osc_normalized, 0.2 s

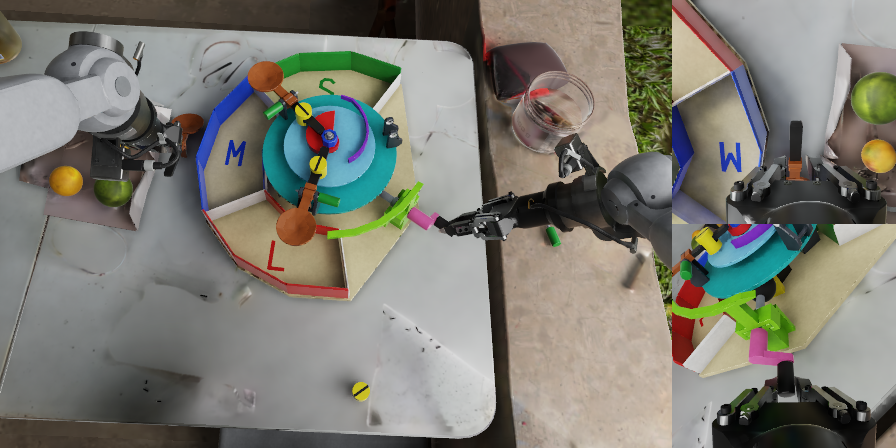R 461 -195 40, 4 75 -66, 71 -49 -50, 18. L 567 261 71, 26 0 -96, 3 100 0, 22. Camera 122 -27 896, 37 1 -93, 4 -100 0

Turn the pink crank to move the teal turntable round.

[0.000, 0.000, 0.000, 0.000, 0.000, 0.000, 1.00, 0.000, 0.000, 0.000, 0.000, 0.000, 0.000, 0.52]
